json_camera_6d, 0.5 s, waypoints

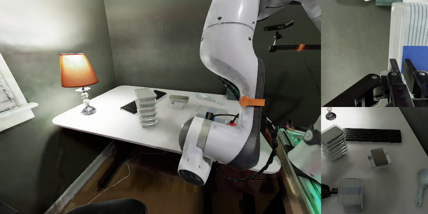R 240 51 590, 48 -40 78, 1 89 45, 14. Camera 414, 0 -89 -45
{"arm": {"position": [0.240, 0.051, 0.590], "rotation": [0.880, 0.206, -0.429, 0.011, 0.892, 0.451], "gripper": 0.014}}

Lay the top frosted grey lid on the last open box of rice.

{"arm": {"position": [0.243, 0.048, 0.596], "rotation": [0.880, 0.207, -0.427, 0.009, 0.892, 0.452], "gripper": 0.014}}
